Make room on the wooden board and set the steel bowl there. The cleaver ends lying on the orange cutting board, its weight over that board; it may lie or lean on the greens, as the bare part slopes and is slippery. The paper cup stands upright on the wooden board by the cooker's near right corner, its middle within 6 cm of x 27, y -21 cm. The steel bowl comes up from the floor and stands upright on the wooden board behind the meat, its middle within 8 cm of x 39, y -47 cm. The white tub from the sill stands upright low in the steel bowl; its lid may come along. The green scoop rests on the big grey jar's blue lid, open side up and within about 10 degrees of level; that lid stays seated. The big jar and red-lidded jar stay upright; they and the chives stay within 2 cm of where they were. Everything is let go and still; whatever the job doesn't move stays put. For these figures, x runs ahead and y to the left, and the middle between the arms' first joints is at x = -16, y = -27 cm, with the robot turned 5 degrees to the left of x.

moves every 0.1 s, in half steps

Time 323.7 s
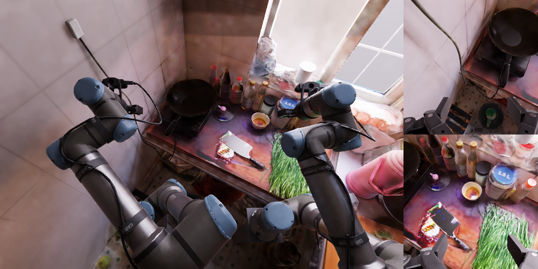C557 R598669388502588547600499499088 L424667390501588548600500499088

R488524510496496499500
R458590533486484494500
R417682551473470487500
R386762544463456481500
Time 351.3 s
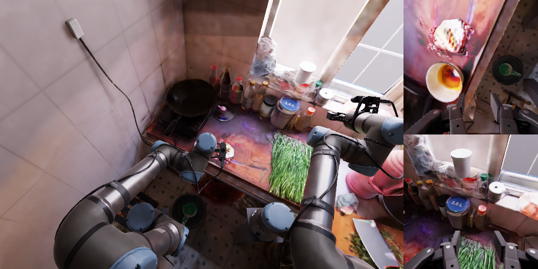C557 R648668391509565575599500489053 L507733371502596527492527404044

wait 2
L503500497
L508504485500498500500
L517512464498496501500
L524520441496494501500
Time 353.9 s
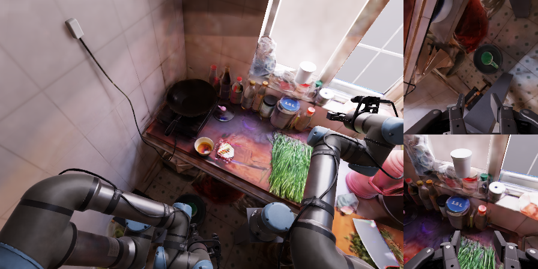C557 R648668391509565575599500489053 L492756285489587549512550414044

L491502496
hold
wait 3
L502500499
L510502497
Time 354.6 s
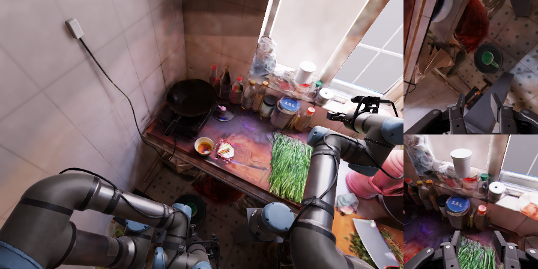C557 R648668391509565575599500489053 L492756284489586549511550414044

L524506495
L539510491
L550514487
L560520485499502498500
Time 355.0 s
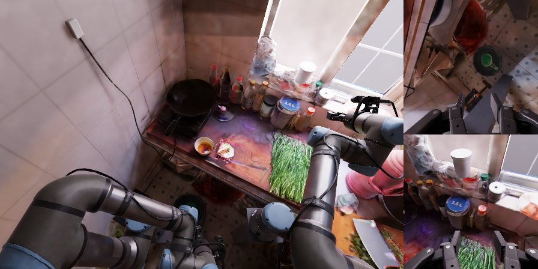C557 R648668391509565575599500489053 L499759283489586549511550414044

L572528481
L579538479499504498500
L586550475
L590562474500504500500
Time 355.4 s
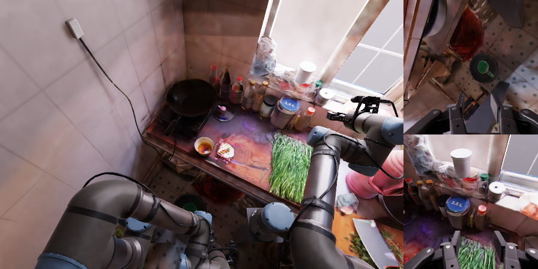C557 R648668391509565575599500489053 L513766279491586549510550414044

L595576470
L595592470500504500500
L593608469
L587624469499504498500
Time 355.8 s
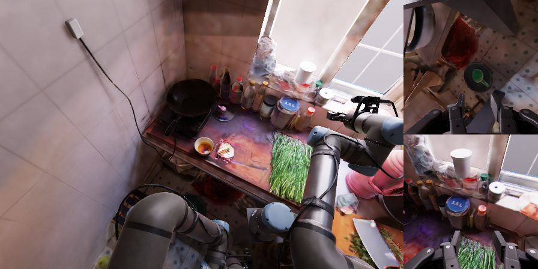C557 R648668391509565575599500489053 L531783273492587550508550414044

L582640466499504498500
L570654467499506498500
L558668471
L542680473500504500500
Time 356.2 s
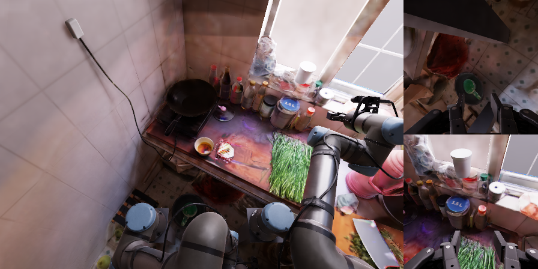C557 R648668391509565575599500489053 L543812267495587550507550414044

L527690478500504500500
L509696481500506500500
L492700486
L474700491502504499500
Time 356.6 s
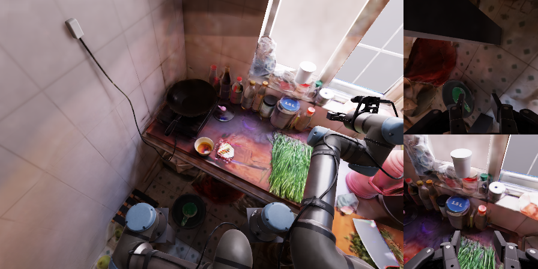C557 R648668391509565575599500489053 L545848264496587550504550413044

L455698496501504498500
L438692503
L426684509499504498500
L415672514
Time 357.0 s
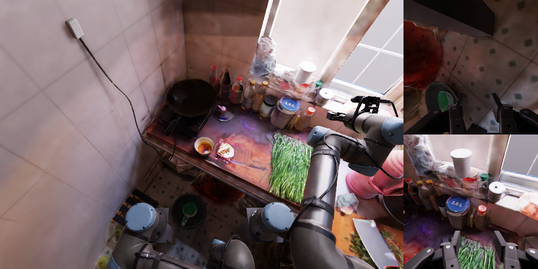C557 R648668391509565575599500489053 L533883265499587550503550414044

L405660517500504500500
L400646521500504500500
L398632523
L399614525500504500500
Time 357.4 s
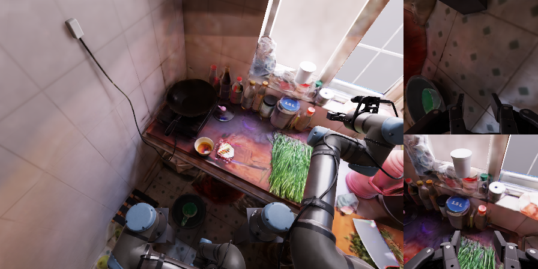C557 R648668391509565575599500489053 L515909268500587550501550413044

L403600526
L411582524
L423568522500502500500
L437552518
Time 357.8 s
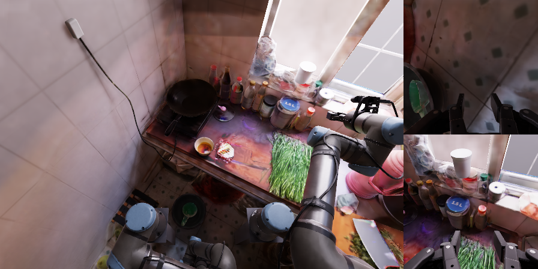C557 R648668391509565575599500489053 L500924273501587550500550413044

L452538514
L471522508
L487510504
L496502501
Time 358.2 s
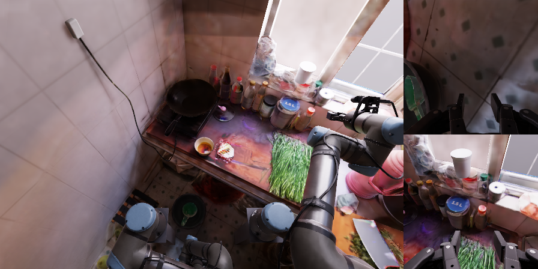C557 R648668391509565575599500489053 L495927274501587550500550413044

hold
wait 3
L505500517501494498500
L515498560507480494500
L523494616514460490500
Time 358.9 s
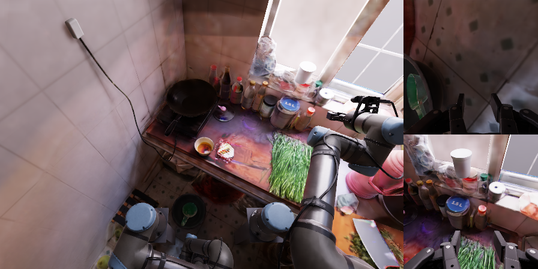C557 R648668391509565575599500489053 L497927281499585552507552415044

L517492658519446488500
L501488668522442489500
L483488649521448492500
L481490599513466496500
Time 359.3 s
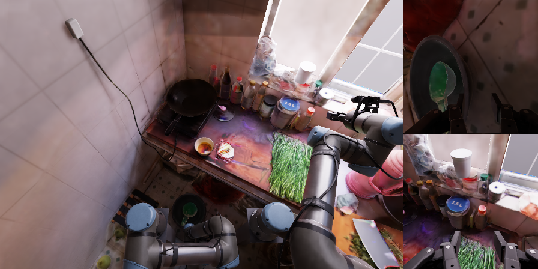C557 R648668391509565575599500489053 L497925308485579560538561430044

L488496545506484498500
L497500511
hold
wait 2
L498510507
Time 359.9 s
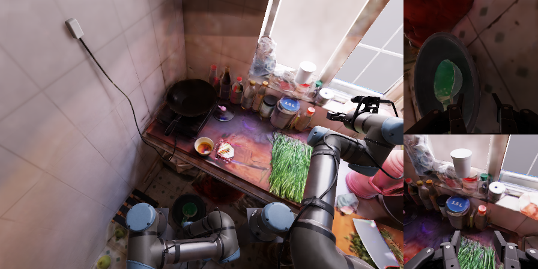C557 R648668391509565575599500489053 L496925312483578560541561432044

L494518516
L492524523
L492522523
L492522521
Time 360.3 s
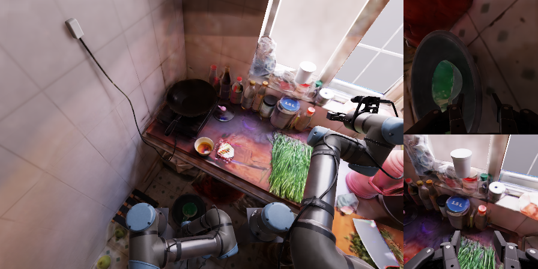C557 R648668391509565575599500489053 L495929316483578560541561432044

L493522519
L493524519
L495524520
L494524521
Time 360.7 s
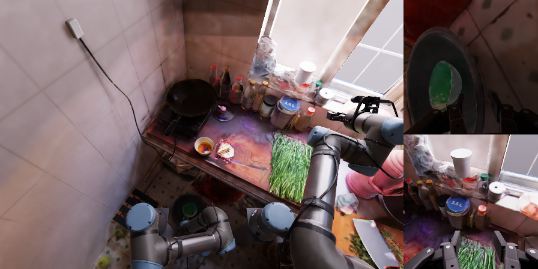C557 R648668391509565575599500489053 L493933319483578560541561432044

L496518514
L498508507502500499460
L501502502502500499460
L500500500500500500460
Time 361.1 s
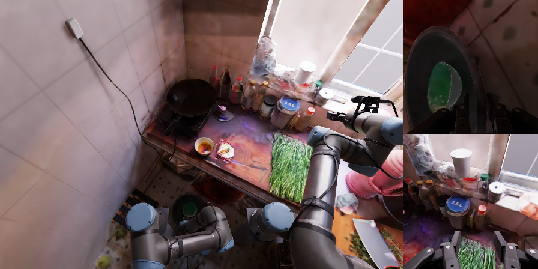C557 R648668391509565575599500489053 L493935321483577561541562433021

L500500500500500500472
L498500501500500500487
L501498502500500500488
L500500500500500500488
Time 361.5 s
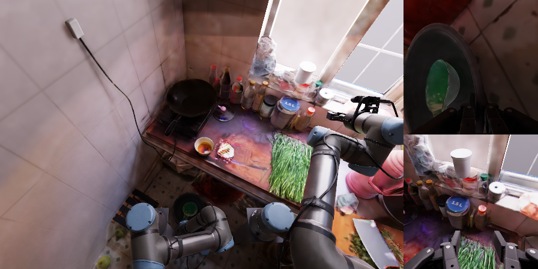C557 R648668391509565575599500489053 L493935321483578561541562433012

hold
hold
hold
hold
L506476479500510500490
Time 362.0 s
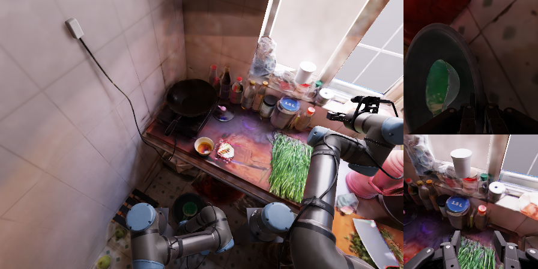C557 R648668391509565575599500489053 L493935320483578561540562433012

L511454459500518500490
L518426432500530500490
L521416423500534500490
L525406414500538500490
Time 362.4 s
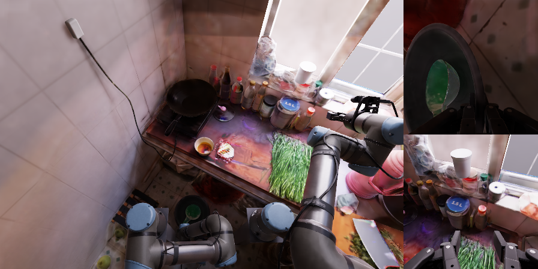C557 R648668391509565575599500489053 L496922308494577563527562426012

L525406414499536498490
L524406412499536498490
L523406414499534498490
L525402420500524500490
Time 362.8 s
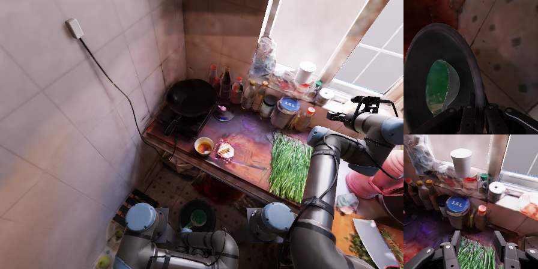C557 R648668391509565575599500489053 L500904293509577563510562422012

L524398424500516500490
L526392432500504500490
L528390438500498500490
L528384446500492500490
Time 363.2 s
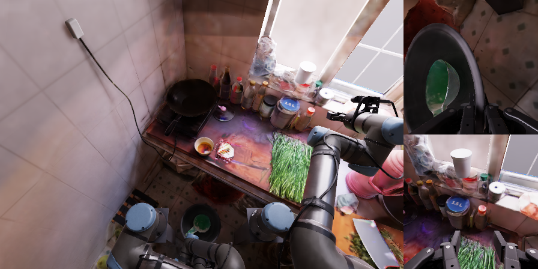C557 R648668391509565575599500489053 L505884281510577563508562422012

L525382449500492500490
L520378463498492499490
L519378472
L514374485
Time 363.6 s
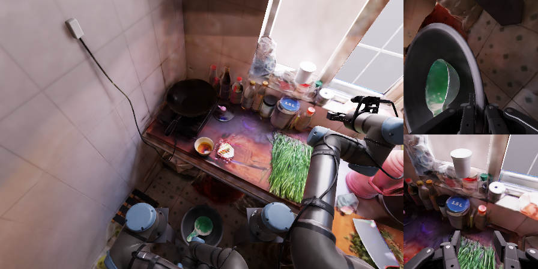C557 R648668391509565575599500489053 L508862274508578562511561422012

L512372492
L508372500
L509372504500502500490
L508372506
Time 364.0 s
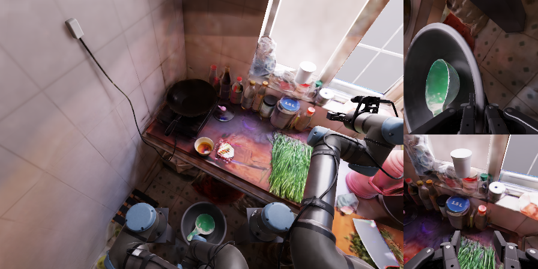C557 R648668391509565575599500489053 L510838274509578562511561422012

L509370508500504500490
L508372506
L508372506500504500490
L508372506
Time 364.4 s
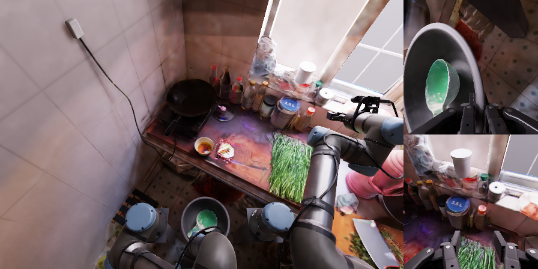C557 R648668391509565575599500489053 L512814275510578562509561422012

L508370506
L510370505500502500490
L508370506
L509372508500504500490
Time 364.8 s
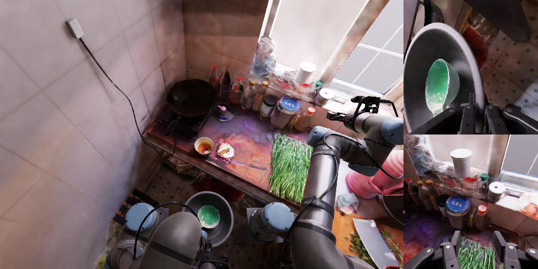C557 R648668391509565575599500489053 L513790277510578562508562422012

L507372510
L508374519500504500490
L507374525
L509378539499504498490
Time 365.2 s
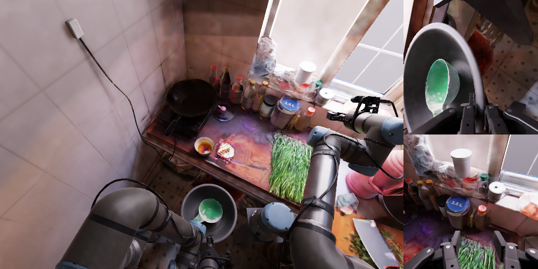C557 R648668391509565575599500489053 L514767280511578562506562421012

L510380549
L509390566500504500490
L507396573
L506404584500504500490
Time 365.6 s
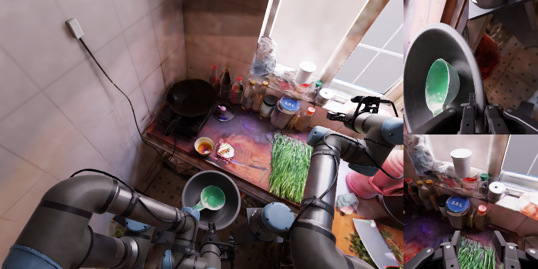C557 R648668391509565575599500489053 L516747292513578561504561421012

L505408590
L506412594500504500490
L505414594
L506414594500504500490
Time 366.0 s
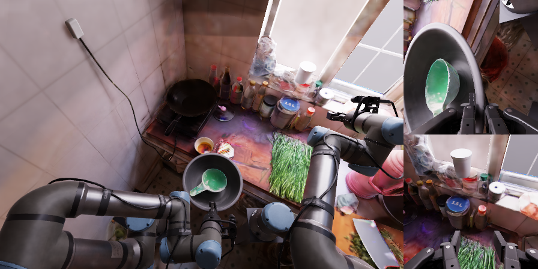C557 R648668391509565575599500489053 L517731310514578561503562421012

L506414594
L506426579499504498490
L506440565
L504468534
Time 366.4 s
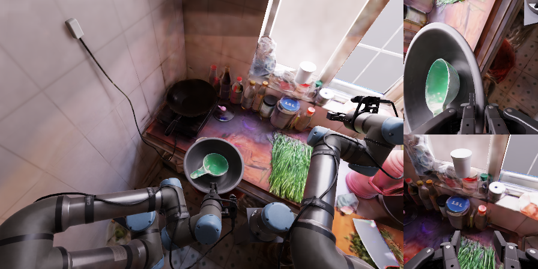C557 R648668391509565575599500489053 L517719324515578561502561421012

L504484513
hold
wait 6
L510500505
L536500523498504501490
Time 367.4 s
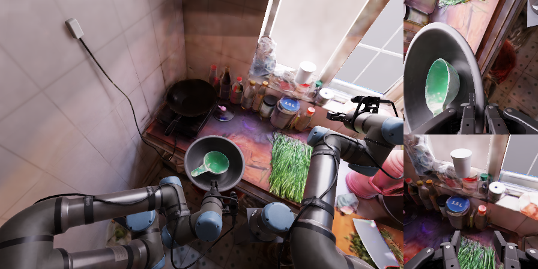C557 R648668391509565575599500489053 L519717325516578561502561421012

L575504551496508501490
L609510583494510502490
L634520615494512502490
L645532647494516502490
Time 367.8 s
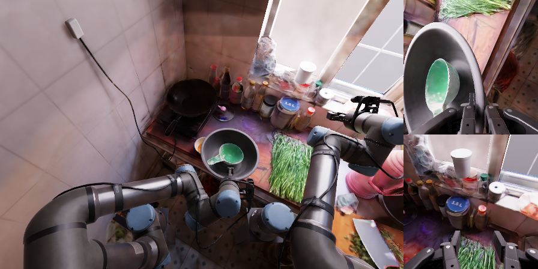C557 R648668391509565575599500489053 L539719341519580557496559419012

L643550675496520501490
L630566696499520498490
L607578702503520497490
L580582696506518498490
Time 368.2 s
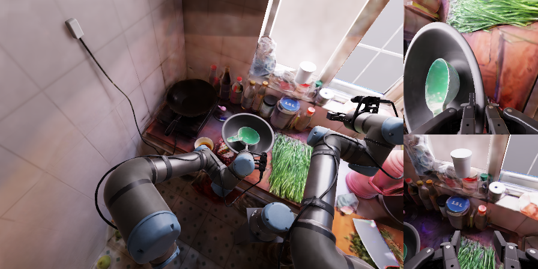C557 R648668391509565575599500489053 L562731377527580554486559420012

L555580674506516500490
L531568637506512500490
L516546585504508499490
L504522536
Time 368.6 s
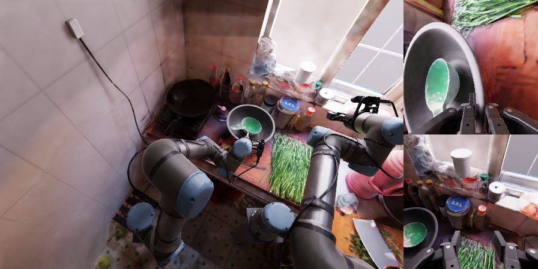C557 R648668391509565575599500489053 L568742399531578554481561423012

L502506508
hold
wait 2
L501514502
L500526500
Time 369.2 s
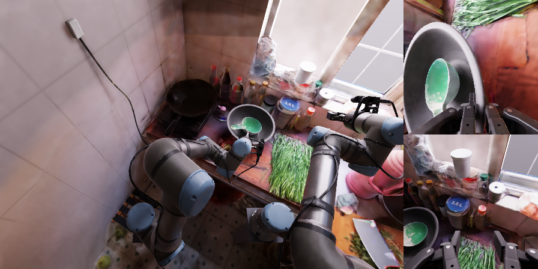C557 R648668391509565575599500489053 L568743400532578555481562424012

L498534501
L498534499
L498534501
L499534498
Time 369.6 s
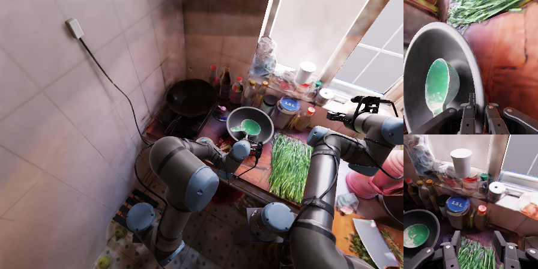C557 R648668391509565575599500489053 L568749400532578555481562424012

L499522498500500500536
L499510498500500500537
L498502501500500500537
L498504499498500501526
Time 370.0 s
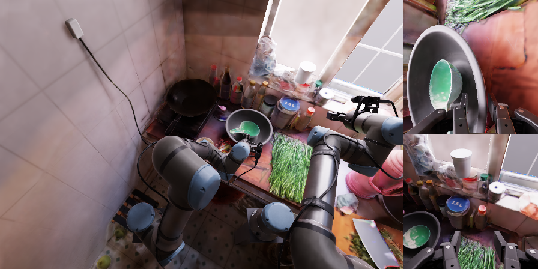C557 R648668391509565575599500489053 L568751400532577555481562424041

L498502499498500501513
hold
hold
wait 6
L489478484
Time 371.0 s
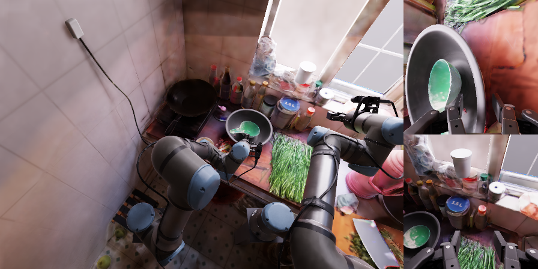C557 R648668391509565575599500489053 L568751400532578554481561423049

L478454467
L449426461494494495500
L427420465488488493500
L407416473481484491500
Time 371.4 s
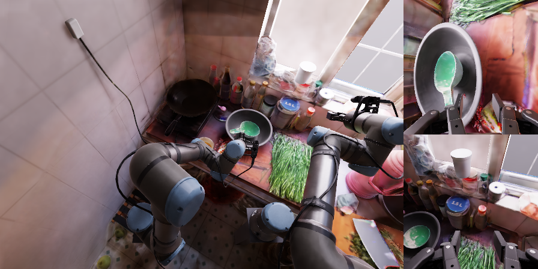C557 R648668391509565575599500489053 L558738393531580552486558419049

L402420477480482489500
L399422482480480487500
L399422482480480487500
L401422481478482488500
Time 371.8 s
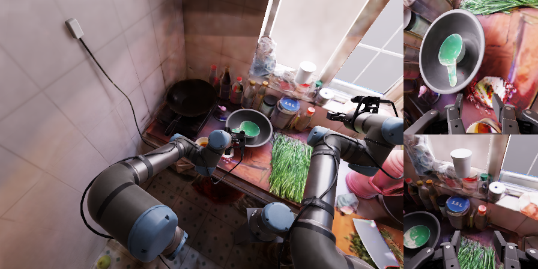C557 R648668391509565575599500489053 L539724389532584544500546411049

L400422479478482488500
L400424479478480488500
L398422480478480490500
L401422481480480489500
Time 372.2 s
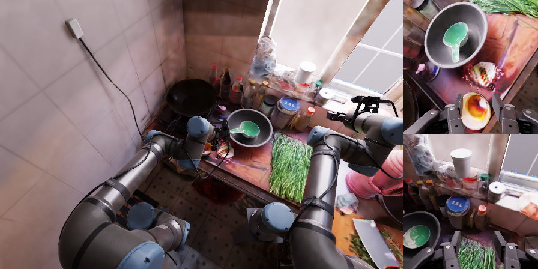C557 R648668391509565575599500489053 L520710385533588536515532407049

L401420483480482489500
L417434487483484490500
L433444490485488492500
L465470494493494496500
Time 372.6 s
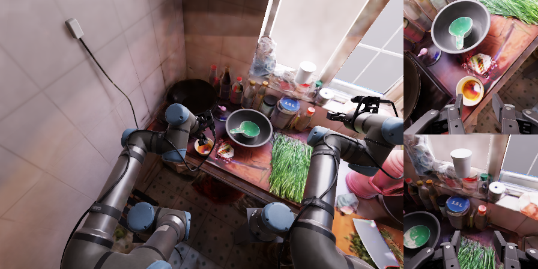C557 R648668391509565575599500489053 L506699382535589529525521406049

L485486498
hold
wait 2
R499502502499502502500
R493508510498502507500
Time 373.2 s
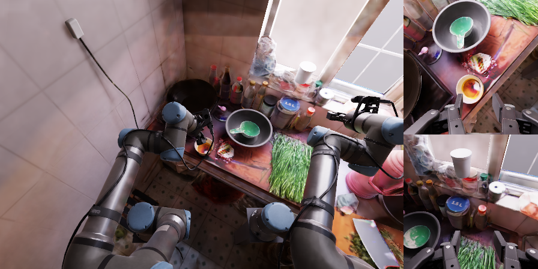C557 R648668391509566575599501488053 L505698382535589529526521406049

R485516521495504512500
R476526532492504517500
R469534542488508522500
R458544550486510529500
